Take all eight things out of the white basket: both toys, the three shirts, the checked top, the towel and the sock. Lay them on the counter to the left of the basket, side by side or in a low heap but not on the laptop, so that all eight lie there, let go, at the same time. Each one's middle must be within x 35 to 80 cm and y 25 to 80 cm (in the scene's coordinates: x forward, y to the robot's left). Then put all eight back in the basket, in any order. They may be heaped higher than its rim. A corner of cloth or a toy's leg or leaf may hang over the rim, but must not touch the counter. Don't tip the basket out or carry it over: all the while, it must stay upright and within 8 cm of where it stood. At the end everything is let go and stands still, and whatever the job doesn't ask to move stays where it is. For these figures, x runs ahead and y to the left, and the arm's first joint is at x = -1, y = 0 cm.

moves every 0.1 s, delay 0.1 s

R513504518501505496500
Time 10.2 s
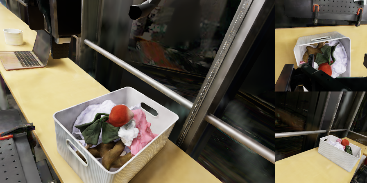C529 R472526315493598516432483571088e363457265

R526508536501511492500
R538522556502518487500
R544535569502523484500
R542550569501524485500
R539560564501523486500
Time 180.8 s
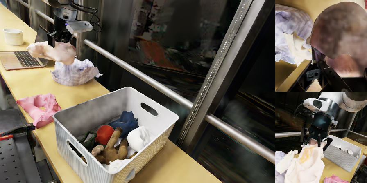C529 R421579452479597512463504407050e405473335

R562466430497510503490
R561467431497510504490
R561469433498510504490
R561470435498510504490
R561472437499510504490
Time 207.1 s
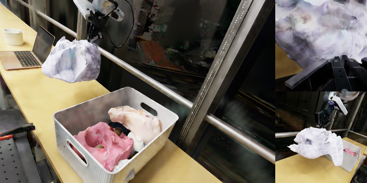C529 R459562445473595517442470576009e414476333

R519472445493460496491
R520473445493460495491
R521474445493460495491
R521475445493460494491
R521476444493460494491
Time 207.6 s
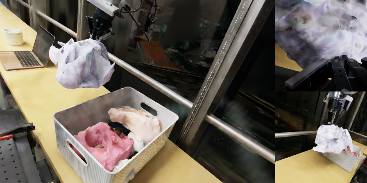C529 R467554426472596497408474531009e417476331

R521478443493461494491
R521479442494461493491
R520481440494461493491
R518484437494461493491
R516488435495461493491
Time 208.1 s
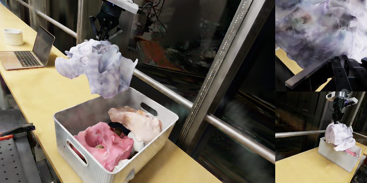C529 R476550412483597484404480480009e417473327

R516491436496461492491
R516496438497463492491
R515499439497465492491
R513506441498474492491
R512511443498482493491
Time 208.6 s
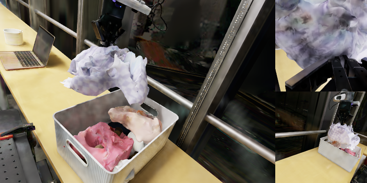C529 R484550397495597478422483440009e413467319

R512527442498492494491
R514541441497498495491
R510547452497501495491
R505547465497501495491
R500533478498500495491
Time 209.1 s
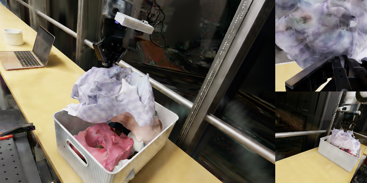C529 R490564381500598478430484430009e411463313

R498521486498500495491
R500514489498500495491
R501512489497501495491
R502510489497501495491
R503510490498501495491
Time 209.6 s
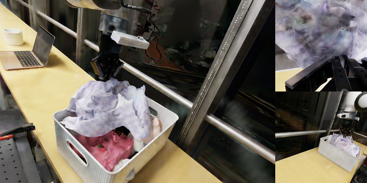C529 R489574380500598478431484429009e412464313

R503508490498502495491
R502505489497502495491
R502503489497502495532
R502501488497502495532
R502501488497502495531
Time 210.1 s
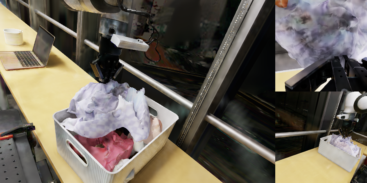C529 R489577380500598479432485429015e413464314

R502500488497502495521
R501498490498502496511
R499495493499502497500
R498494496
R497493498
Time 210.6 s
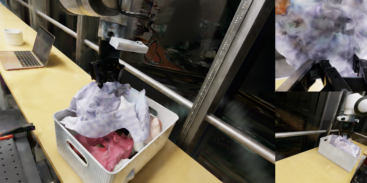C529 R490578378503597477430485430041e412464314

R498495499
R499498499
hold
R501502500
R501502501
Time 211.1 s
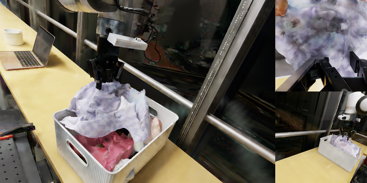C529 R489576377504597477430486430041e411463313

R501502501
R501502501
R501502501
R501502501
R501502501
R501502501
R500480500
R499459499
R491432493
R482412485
R462411471500499502519
R445419460500499503519
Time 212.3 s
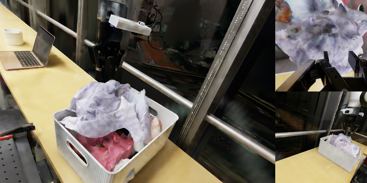C529 R490561375506597476429487431043e405460308

R434441453500498503540
R428461448500498503534
R434480453501498503525
R442492458501498503515
R458498470501499503505
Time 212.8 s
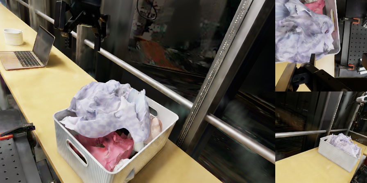C529 R472542361507597476429488431086e386453293

R471500481501499503500
R481500491501499503500
R487500497501499503500
R490499500501498503500
R491498501502498503500
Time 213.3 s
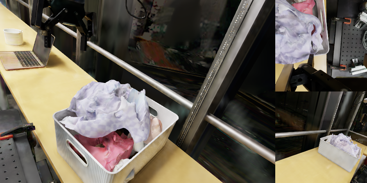C529 R465542354506597475428487431088e378452287

R491498502502498503500
R492497501501499503500
R494497499
R496498498
R497499498
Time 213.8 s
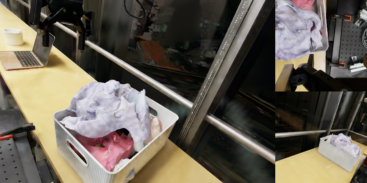C529 R464542355504597477430487430088e378452286

R498499498
hold
hold
hold
hold
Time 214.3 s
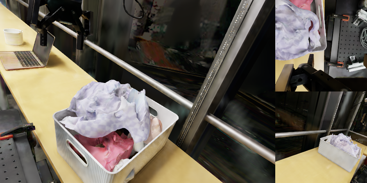C529 R463541354504597476430485430088e378452286

hold
hold
hold
hold
hold
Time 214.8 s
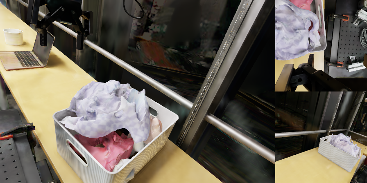C529 R463541354503597476430485430088e378452286

hold
hold
hold
hold
hold
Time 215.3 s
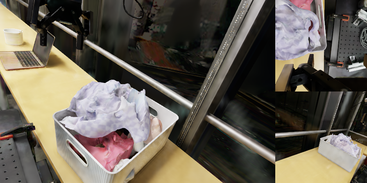C529 R463541354503597476430485430088e378452286

done
